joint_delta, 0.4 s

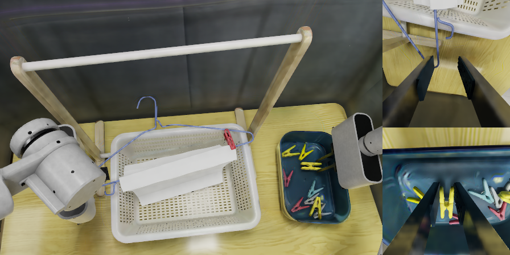R joints -46 96 136 -62 -27 95 61, 538 -402 35, 2 13 -99, -99 11 0, 18. L joints -36 114 -121 67 19 62 30, 488 200 163, -2 10 -99, -97 -23 0, 33. Camera 360 -9 817, 37 -4 -93, -7 -100 2

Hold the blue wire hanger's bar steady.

R535522485426472588489498 L498496501503501498502499
